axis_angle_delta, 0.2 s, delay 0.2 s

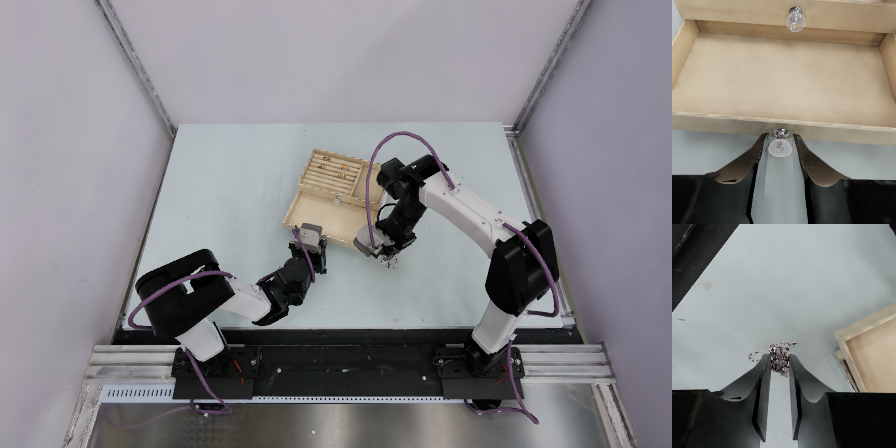R 214 -91 147, -36 40 -84, 73 69 1, 15. L 281 65 91, 94 -30 -16, -29 -96 6, 18. Camera -181 14 952, 51 1 -86, 0 -100 -1

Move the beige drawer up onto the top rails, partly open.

right position: 0.0 0.0 0.0; rotation: -0.98 -0.21 0.05 0.1; gripper: 0.0
left position: 0.4 -0.6 0.1; rotation: 0.12 0.51 0.86 1.1; gripper: 0.0
